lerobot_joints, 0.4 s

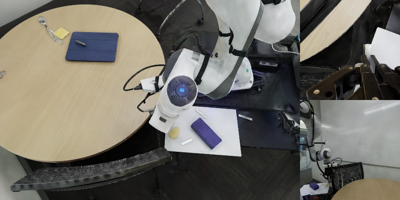R joints 49 1 -1 -162 -27 152 -36, 230 218 108, 6 -25 -97, -95 -30 1, 10. Camera 268 542 848, 3 -45 -89, -100 -7 0
{"j1.pos": 48.8, "j2.pos": 0.9, "j3.pos": -1.4, "j4.pos": -162.3, "j5.pos": -26.8, "j6.pos": 152.3, "j7.pos": -36.2, "grip.pos": 11}

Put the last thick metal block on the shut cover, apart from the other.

{"j1.pos": 42.6, "j2.pos": 6.7, "j3.pos": -7.5, "j4.pos": -156.2, "j5.pos": -28.2, "j6.pos": 153.2, "j7.pos": -40.7, "grip.pos": 0}
